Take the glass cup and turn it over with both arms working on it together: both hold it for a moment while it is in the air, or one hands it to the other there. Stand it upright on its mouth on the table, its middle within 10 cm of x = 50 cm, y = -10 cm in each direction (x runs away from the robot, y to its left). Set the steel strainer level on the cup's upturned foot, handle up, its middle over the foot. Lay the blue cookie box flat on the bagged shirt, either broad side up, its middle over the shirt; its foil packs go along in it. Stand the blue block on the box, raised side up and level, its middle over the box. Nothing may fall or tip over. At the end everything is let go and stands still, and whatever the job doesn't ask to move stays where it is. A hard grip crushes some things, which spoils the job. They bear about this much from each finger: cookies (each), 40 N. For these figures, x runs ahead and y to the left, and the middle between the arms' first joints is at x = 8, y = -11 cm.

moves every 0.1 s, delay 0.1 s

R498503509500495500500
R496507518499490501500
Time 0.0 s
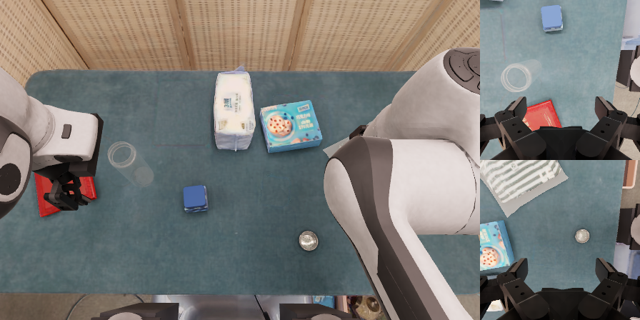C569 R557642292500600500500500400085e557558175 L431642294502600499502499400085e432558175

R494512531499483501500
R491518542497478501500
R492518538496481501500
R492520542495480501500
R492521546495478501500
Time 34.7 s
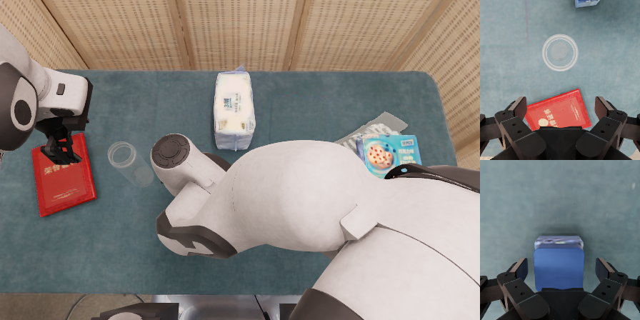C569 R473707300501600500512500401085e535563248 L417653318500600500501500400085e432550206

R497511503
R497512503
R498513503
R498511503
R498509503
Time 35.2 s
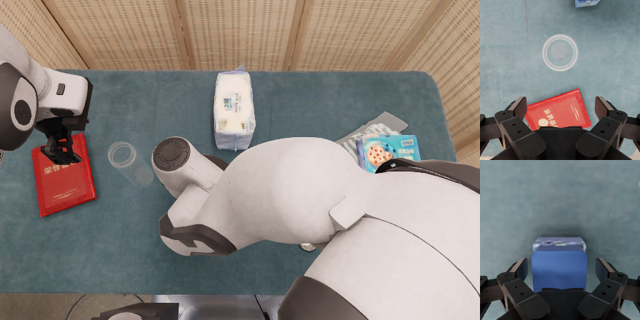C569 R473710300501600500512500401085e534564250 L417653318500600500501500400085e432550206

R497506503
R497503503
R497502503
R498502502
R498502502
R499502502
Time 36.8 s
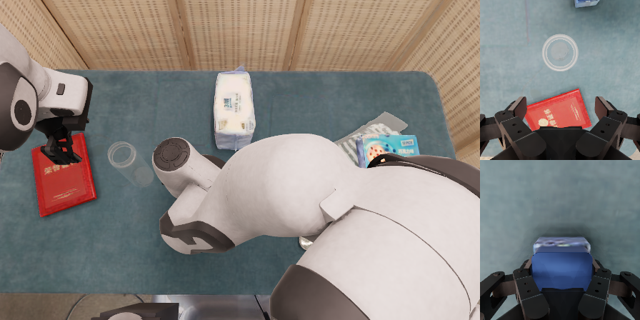C569 R472712301500600500512500401060e533565251 L417653318500600500501500400085e432550206

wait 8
R501485499 L501500500
R501471499 L502501500
R502456500 L504501500
R505444499 L504502500
R508440498 L505502500
R518442499 L505503500
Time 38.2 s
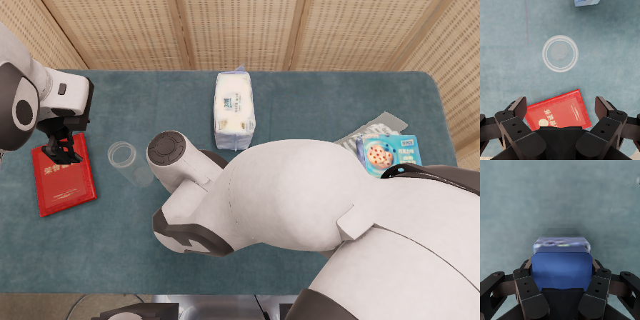C569 R471703302500600501510501401060e535562246 L418653318500600500501500400085e432550206

R527447499 L505504500
R528460497 L505504500
R536471497 L505504500
R542478497498500501490 L505505499
R542484497 L505505499
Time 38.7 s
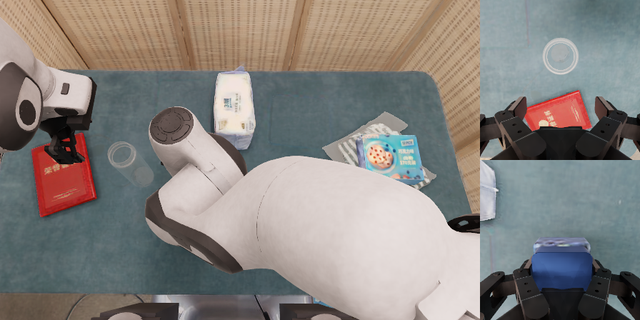C569 R478688305501600502510502401060e541555234 L419653318500600500501500400085e432550206

R547488499 L505506499
R549490500 L506506499
R552492501 L506507499
R541493499498500501490 L505507499
R541493500 L505507499
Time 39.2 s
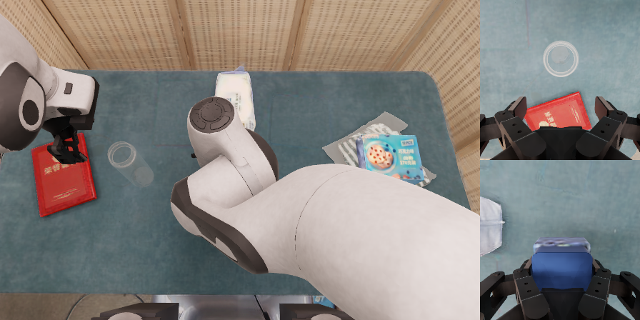C569 R494686307501600501509501400060e546553229 L420653319500600500501500400085e432550206

R541493500 L505508499
R546492501 L505508499
R538493499 L504508499
R540492500499500501490 L504508499
R541493500 L505508499
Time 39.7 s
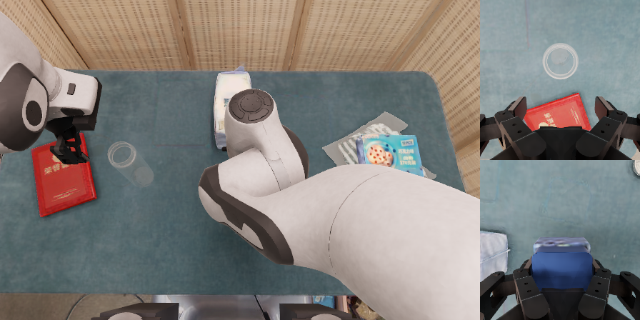C569 R510685311502600500507500400060e549552226 L421653318500600500501500400085e432550206

R545493501 L505509500
R538493499 L504508500
R539493500 L504507501
R541493500500499502490 L504506502
R545493501 L504506503
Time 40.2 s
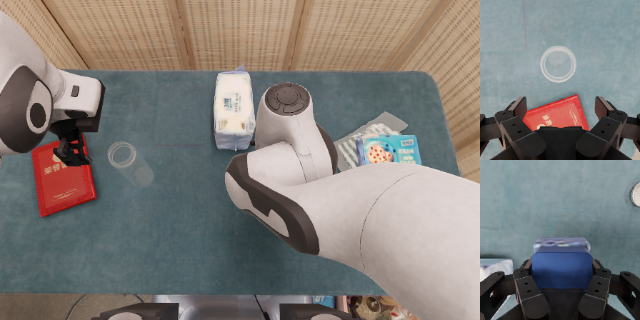C569 R524685313502600500506500400060e551551224 L422654318500600499501499400085e432550206

R537493500 L503506503
R538493500500500502490 L503507503
R539493501 L504507503
R544493502 L504507503
R536494500 L504507503
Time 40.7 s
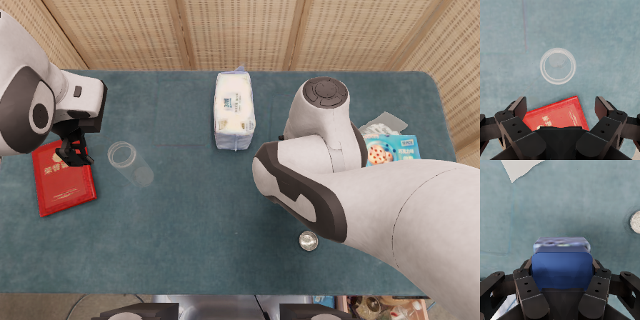C569 R538685316502600500505500400060e554551224 L423654317500600499501499400085e432550206

R538494501 L504507503
R539494502500499502490 L504508504
R544494504 L504508504
R536494503 L503507504
R537493505 L503507504
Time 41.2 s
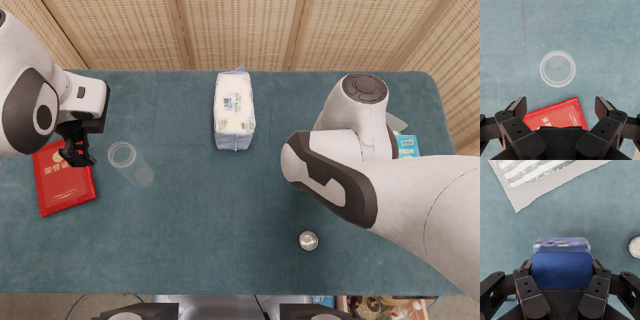C569 R555684318501600500503500400060e556551224 L424655317500600499501499400085e433550206

R538493507500499501490 L503508504
R543494509 L504508504
R536495508 L504508504
R539497508 L504508504
R540499509 L504508504
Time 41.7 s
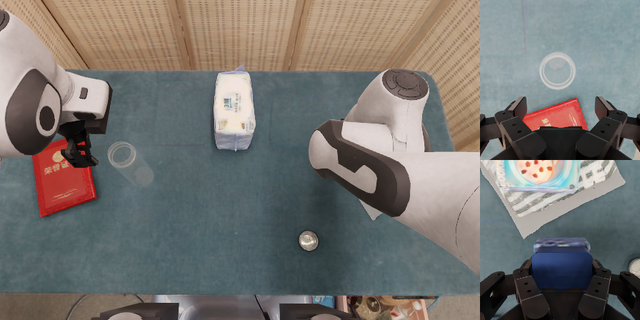C569 R568683320501600501501501400060e559551224 L425655317500600499501499400085e433550206

R545501510498498501490 L504508504
R537502510498498501490 L503508504
R540504511497498501490 L504508504
R541504511497498501490 L504508504
R545504513497498501490 L504508504
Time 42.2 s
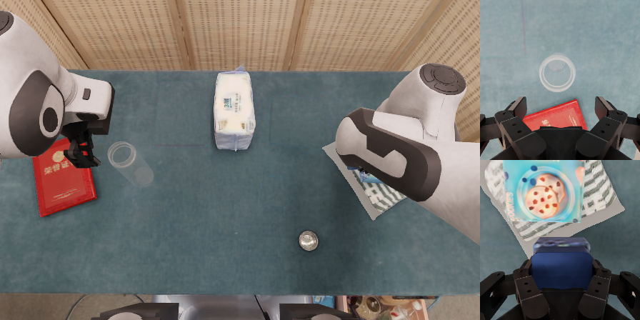C569 R582681322501600502500502400060e561552226 L426655317500600499501499400085e433550206

R537504511498498501490 L504508505
R539504511 L504508505
R541503512498498501490 L504508505
R545503513498498501490 L504509504
R536503511498498502490 L503509504
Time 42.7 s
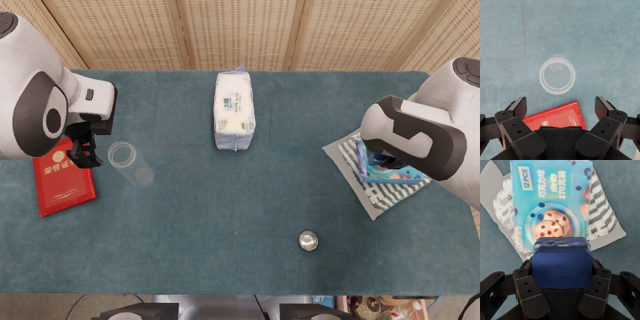C569 R596681325502600502500502400060e564553231 L427656317500600499501499400085e433550206

R537509511498499502490 L504509504
R536514511498499502490 L504509505
R530515510498498503490 L504509505
R520523509498498503490 L505509505
R510527508499498503490 L505509505
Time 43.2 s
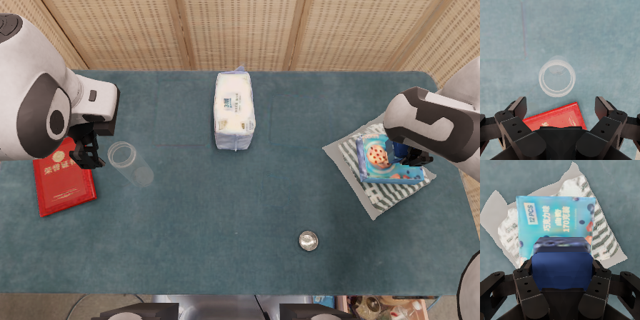C569 R610684327503600500499500400060e567555237 L428656317500600499501499400085e433550206

R503527508500498503490 L505509505
R500526508500498503490 L505509505
R500522507501498503490 L505509505
R499516507501498503490 L504509504
R499514508501498503490 L505509504
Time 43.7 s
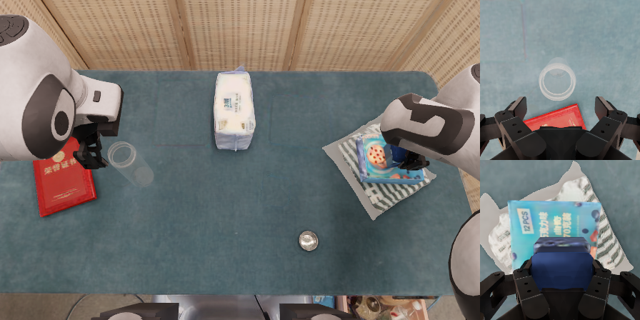C569 R612692327503600498499499400060e569558243 L430657317500600499501499400085e433550206

R499512507501499503490 L505509504
R499510508501499503490 L504509505
R499511508501498503490 L505509505
R499512508502498503490 L505509505
R498511508502498503490 L505509505
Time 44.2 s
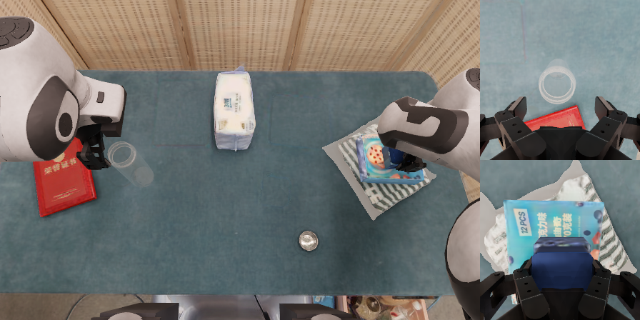C569 R612695327503600498499498400060e570559246 L431658317500600499501499400085e433550207

R498511507501498503490 L504509504
R498510506501498503490 L504509504
R498509506501499503490 L503508504
R498508506501499503490 L503508505
R498508506501499503490 L502507505
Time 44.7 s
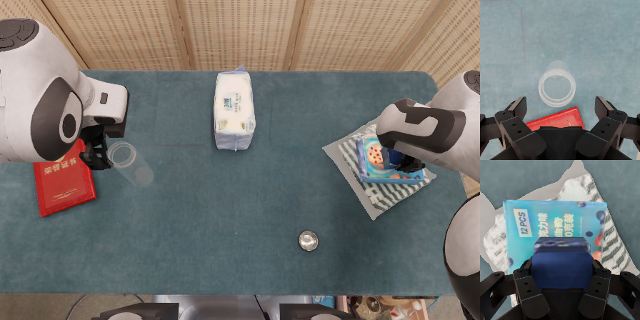C569 R612696327503600499499499400060e570560247 L432658317500600499501499400085e433550207

R498508506501499503490 L502507505
R498508506501499503490 L501507505
R498508506501498503490 L501507505
R498507505 L501507503
R498507505 L501505502
R498507505 L501503501
